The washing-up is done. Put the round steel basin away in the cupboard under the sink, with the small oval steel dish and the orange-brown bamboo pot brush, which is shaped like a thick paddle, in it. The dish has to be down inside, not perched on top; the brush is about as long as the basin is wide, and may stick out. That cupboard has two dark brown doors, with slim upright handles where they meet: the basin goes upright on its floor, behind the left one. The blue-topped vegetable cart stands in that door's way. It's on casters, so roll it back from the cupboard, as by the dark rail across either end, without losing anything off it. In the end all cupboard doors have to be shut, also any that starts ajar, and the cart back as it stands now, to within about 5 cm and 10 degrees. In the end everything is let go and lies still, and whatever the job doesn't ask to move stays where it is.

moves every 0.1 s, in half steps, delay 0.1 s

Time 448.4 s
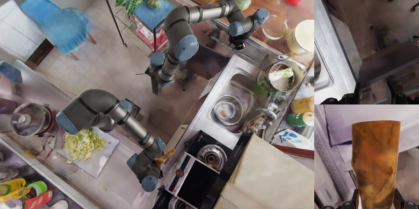C581 R503768192512599507441501580052 L640752404499600500440499580040

R545488526
R545488526
R547488524
R545490526502500499490
R545490526
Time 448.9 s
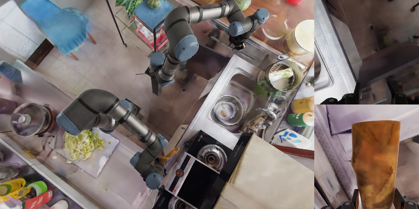C581 R509766195513599507441502581052 L640752404499600500440499580040

R545490526503502498490
R545490526
R545490526
R545490526
R545490526
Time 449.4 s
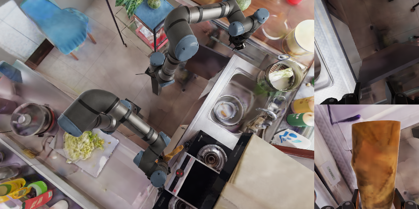C581 R515765199514599508442502581052 L640752404499600500440499580040

R545490526502502499490
R545492526
R544492524
R544492524502502499490
R544492524
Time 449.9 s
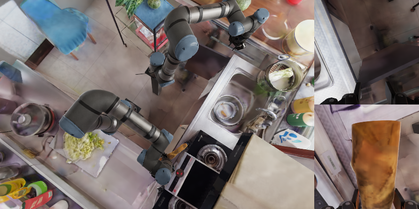C581 R522763203515598509443502582052 L640752404499600500440499580040

R545492526502500496490
R545492526
R545492526
R545492526
R545490526502502499490
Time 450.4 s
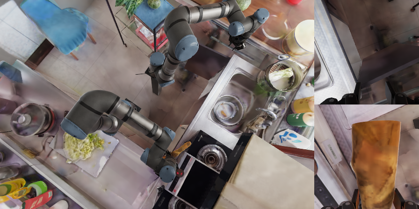C581 R528762206517598509443502582052 L640752404499600500440499580040

R545492526
R545490526
R545492526
R545492526502502499490
R545492526
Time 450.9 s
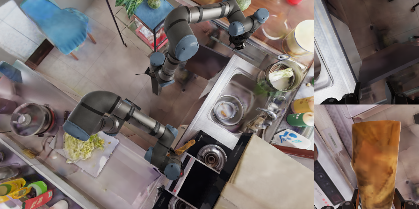C581 R535760210517598509443502582052 L640752404499600500440499580040

R545492526
R545492526503502498490
R545492526
R545492526
R545492526
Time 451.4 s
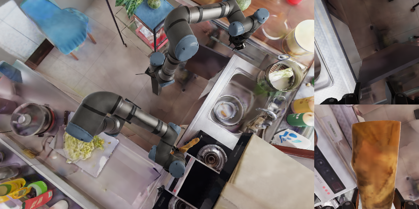C581 R541758213518598510444502583052 L640752404499600500440499580040

R545492526
R545490526502500499490
R545492526
R545492526502502499490
R545492526
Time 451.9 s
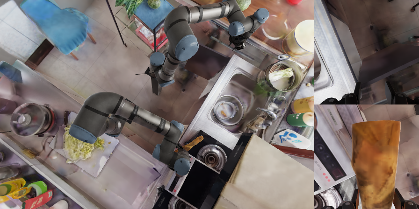C581 R547757217519598511445502583052 L640752404499600500440499580040

R545492526
R545492526500502497490
R545492526
R545492526
R545492526502500499490
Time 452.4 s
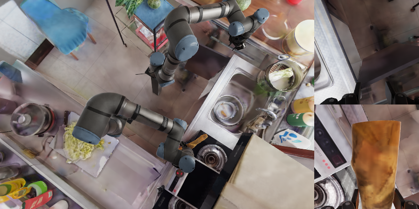C581 R553755220520597511445502584052 L640752404499600500440499580040

R545492526
R545492526503500498490
R545492526
R545492526
R545492526
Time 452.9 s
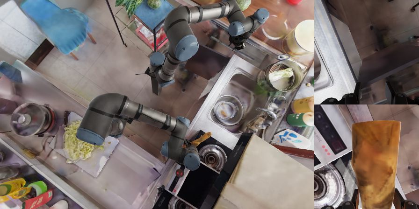C581 R560754224521597512446502584052 L640752404499600500440499580040

R534494521
R533494520502502499490
R529496518
R529496518
R529496518
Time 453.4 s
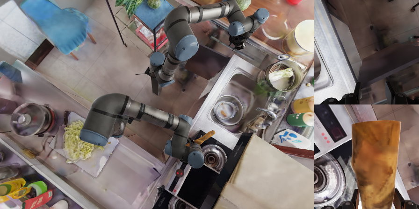C581 R565752227522597512446502584052 L640752404499600500440499580040

R528496516
R527496515
R525498513
R523498513
R520498512502500499490
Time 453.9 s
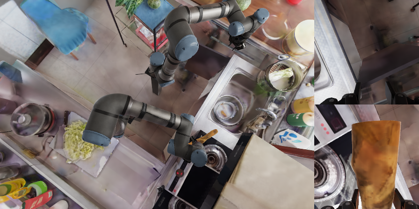C581 R569752229523597512446502584052 L640752404499600500440499580040

R519498511
R516500511
R516500511
R515500509
R515500509
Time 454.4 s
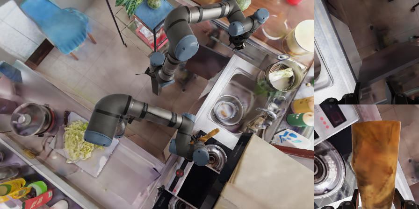C581 R571751230523596513446502584052 L640752404499600500440499580040

R513500507
R512500509
R511500507
R511502507
R509502505
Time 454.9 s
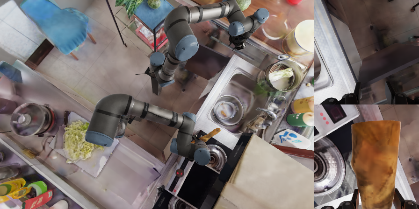C581 R572751231523596513446502584052 L640752404499600500440499580040

R509502505
R509502505
R509502505
R508502507
R508500507500502500490
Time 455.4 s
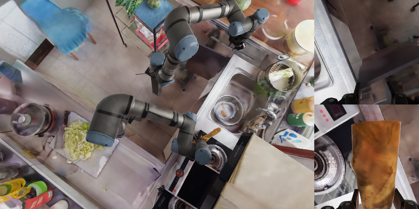C581 R573750232523596513446502584052 L640752404499600500440499580040

R508500507
R506502505
R506502505
R505502504
R504502502
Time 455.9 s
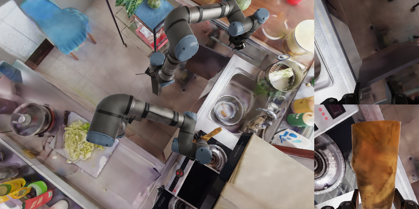C581 R574750232524596513447502585052 L640752404499600500440499580040

R504502502
R503502500
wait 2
R523502513
R578500546501504494490
R657500601503508490490
R735502672505512484490
R707502656505510486490
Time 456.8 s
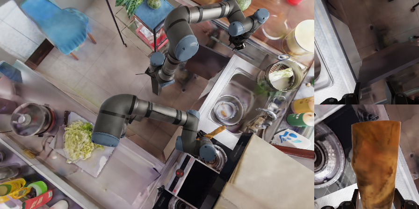C581 R586751239526596513449503586052 L640752404499600500440499580040

R741508716509512483490
R677508669507508487490
R701514727511510484490
R647512677509508488490
R661518724512510486490
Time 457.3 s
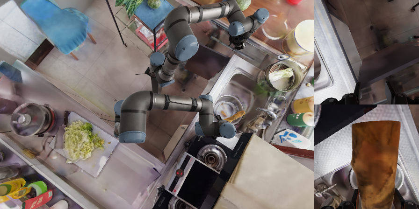C581 R618752269534593515454503589052 L640752404499600500440499580040

R618514672510508490490
R617516693511508489490
R594516667511506491490
R567512625508504494490
R541508582506502495490
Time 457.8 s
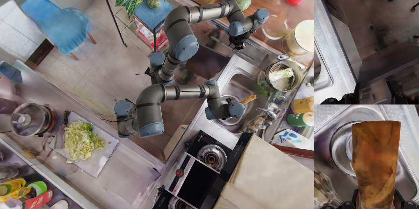C581 R636754296540590518458500591052 L640752404499600500440499580040

R521504544
R510502523
R505500509
R501500504
hold
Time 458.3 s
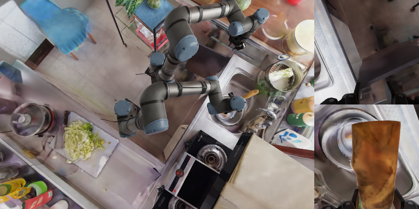C581 R639755302541589519458500591052 L640752404499600500440499580040

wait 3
R506510498
R510520497
R518530497
R522538496
R525540496
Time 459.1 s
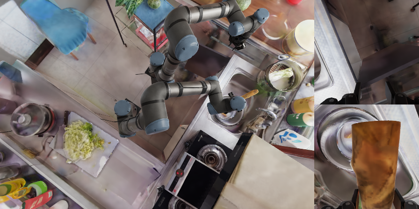C581 R640757302541589520458499591052 L640752404499600500440499580040

R526542495
R526542495
R526542495
R526542495
R526542495
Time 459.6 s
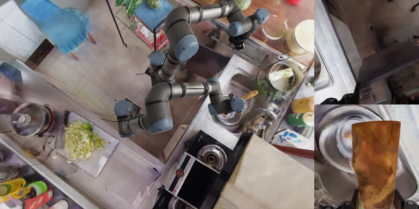C581 R644764302541589520458499591052 L640752404499600500440499580040

R526542495
R526542495
R526542495
R528542496
R528542496
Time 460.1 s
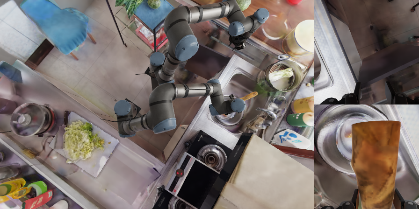C581 R647770301541589520458499591052 L640752404499600500440499580040

R528542496
R526544495
R526544495
R526544495
R526542495
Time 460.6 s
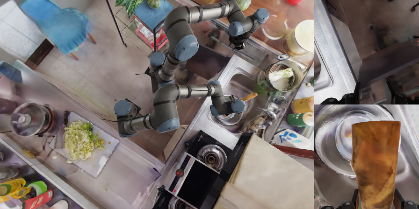C581 R651776301541589520458499591052 L640752404499600500440499580040

R526542495
R526542495
R526542495
R526544495
R526544495
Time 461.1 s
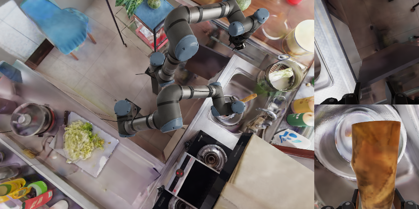C581 R654782301541589520458499591052 L640752404499600500440499580040

R526544495
R526544495
R526542495
R526542495
R526542495
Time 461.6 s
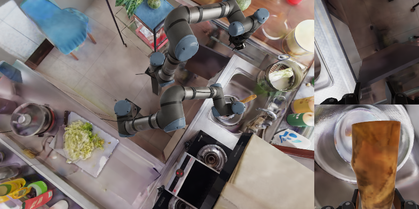C581 R658789300541589520458499591052 L640752404499600500440499580040

R526542495
R528544496
R528544496
R528544496
R526544495
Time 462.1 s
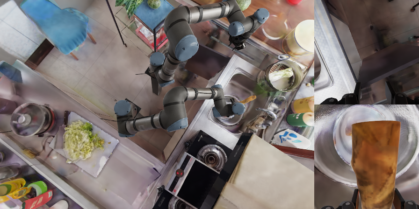C581 R662796300541589520458499591052 L640752404499600500440499580040

R526542495
R525544493
R524544494
R524544494
R524546494
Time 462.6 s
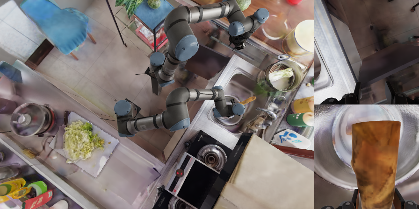C581 R666802300541589520458499591052 L640752404499600500440499580040

R522546496
R522546496
R522546496
R522544496
R518544497
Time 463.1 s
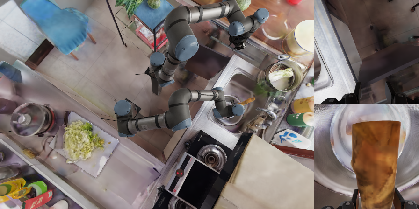C581 R669809300541589520458499591052 L640752404499600500440499580040

R514546495
R509548495
R508548497
R506550495
R506550495
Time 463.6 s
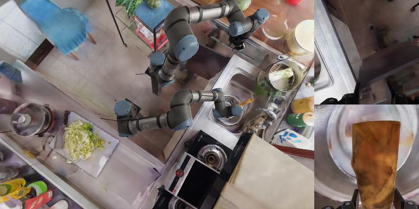C581 R670816300541589520458499591052 L640752404499600500440499580040

R506550495
R505548496
R505548496
R503548498
R503548498
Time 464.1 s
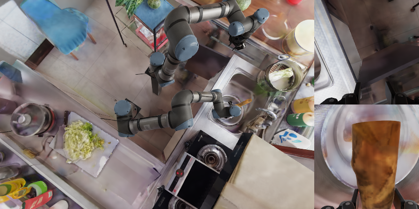C581 R671823300541589520458499591052 L640752404499600500440499580040

R502550496
R502546496
R500544497
R500540497
R500528497
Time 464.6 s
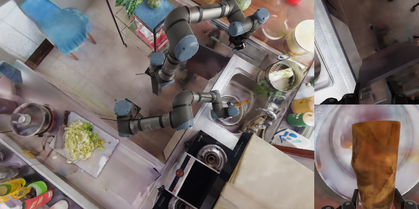C581 R671830300541589520458499591052 L640752404499600500440499580040

R500518497
R502510496500500500520
R503506498500500500520
R503504498500500500520
R502502499498500501520
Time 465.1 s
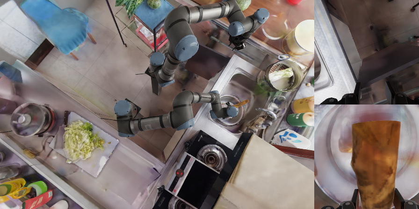C581 R671833299541589520458499591052 L640752404499600500440499580040

R500500497498500501520
R499500498498500501506
hold
hold
hold
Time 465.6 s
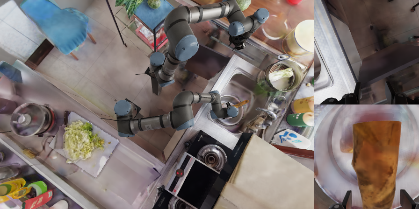C581 R671833299541589519458500591072 L640752404499600500440499580040

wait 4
R490476497
R481452492
R459412483
R440380475
R419360464501502502500
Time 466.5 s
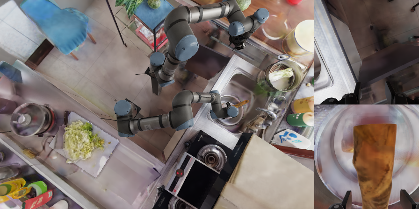C581 R668827298541589519458500591072 L640752404499600500440499580040

R406350454500504503500
R423384463
R413392453498504507500
R406396447497504510500
R389396432497506512500
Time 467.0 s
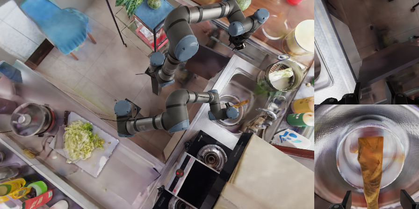C581 R657809293540590518459499591072 L640752404499600500440499580040

R375392420495508516500
R400418433495506514500
R420440446496506511500
R441458460498504507500
R453468466498504507500
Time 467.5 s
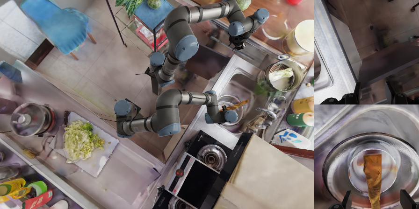C581 R641794283534593515462499592072 L640752404499600500440499580040

R460472471498504504500
R462474471498504504500
R462474471498504504500
R462476471498504507500
R464476473498504507500
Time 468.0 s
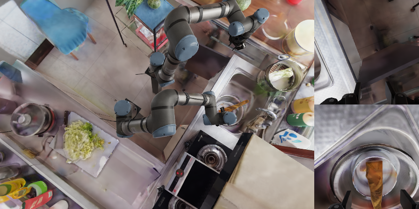C581 R635790279532594514463499593072 L640752404499600500440499580040

R472480476
R472480476
R472480476498502504500
R468478474
R466478473499502506500
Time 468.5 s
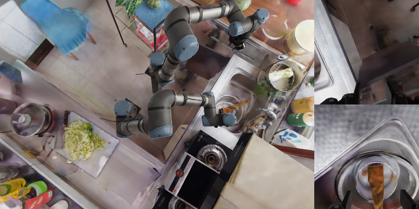C581 R630787276529595512465499594072 L640752404499600500440499580040

R464476473499502506500
R464476473499504506500
R464476473499504506500
R464476473499504506500
R471482479
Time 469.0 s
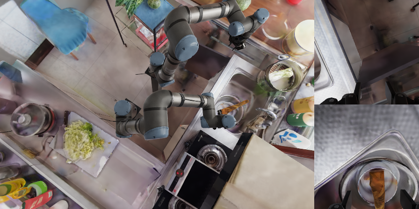C581 R625783272527596512466498594072 L640752404499600500440499580040

R470482478498502504500
R470480478498502504500
R469478476496502505500
R466478473496502505500
R465476474496504505500
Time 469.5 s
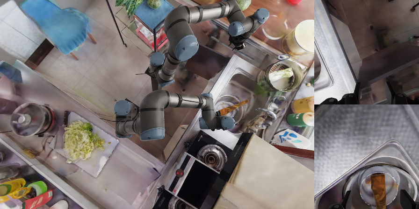C581 R620780269525596510467498594072 L640752404499600500440499580040

R464476473499504506500
R464476473499504506500
R464476473499504506500
R470482478
R470480478
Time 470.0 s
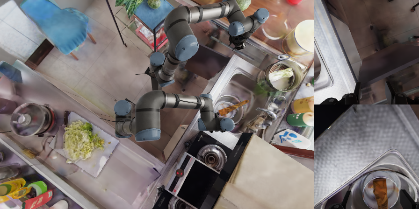C581 R615777266522597509468498595072 L640752404499600500440499580040

R470480478498502504500
R468478474
R466478473496502505500
R464476473498502507500
R464476473498504507500
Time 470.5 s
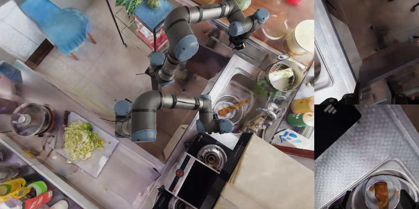C581 R610774263521598508469499595072 L640752404499600500440499580040

R464476473498504507500
R464476473499504506500
R470482478
R470482478498502504500
R470480478
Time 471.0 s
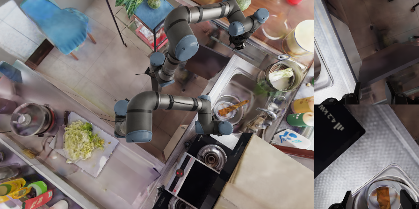C581 R606770260518598507471498596072 L640752404499600500440499580040

R469478476498502504500
R465478474499502506500
R465476474499504506500
R464476473498504507500
R464476473498504507500
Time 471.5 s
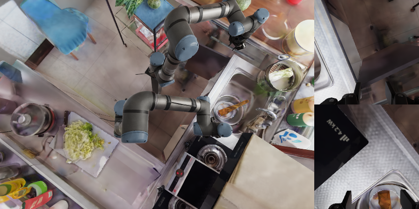C581 R601767256516599506472498596072 L640752404499600500440499580040

R464476473498504507500
R470482478
R470482478
R470480478
R469478476498502504500
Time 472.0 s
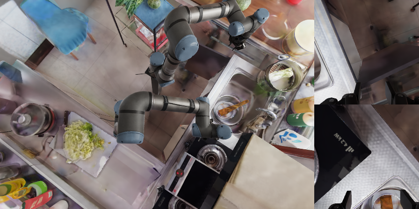C581 R596764253513599505473498596073 L640752404499600500440499580040

R465476474
R465476474498502507500
R464476473498504507500
R464476473498504507500
R464474473498504504500
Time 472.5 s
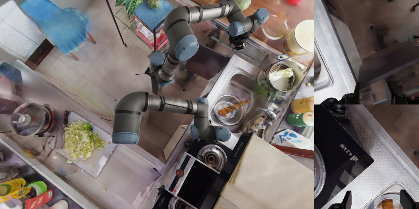C581 R590760249510599504474499597073 L640752404499600500440499580040

R473478478
R473478478498502504500
R470480478
R467480477499502506500
R465478474499502506500
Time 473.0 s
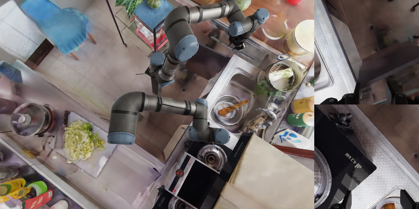C581 R586757246508600503475499597073 L640752404499600500440499580040

R465476474499504506500
R464474473498504504500
R465474474498504504500
R466474473498504504500
R473480478
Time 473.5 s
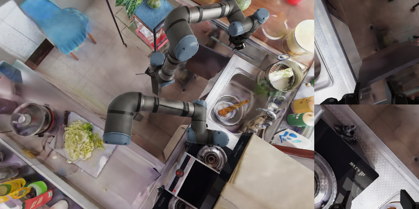C581 R581754243506600502477499597073 L640752404499600500440499580040

R473480478498502504500
R474480480
R475480481498502504500
R477482480
R478482482
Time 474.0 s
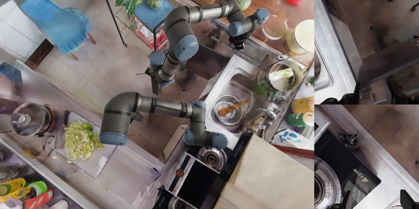C581 R577751240504600502478499598073 L640752404499600500440499580040

R479484483498502504500
R482484483
R485486487
R486488488
R487488487
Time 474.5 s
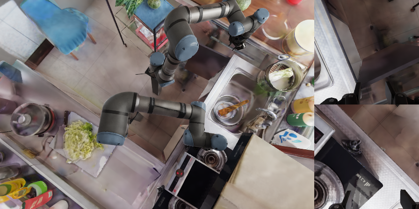C581 R573749238502600501479500598073 L640752404499600500440499580040

R489490489
R489490489500502503500
R490492490
R491492492
R494492492
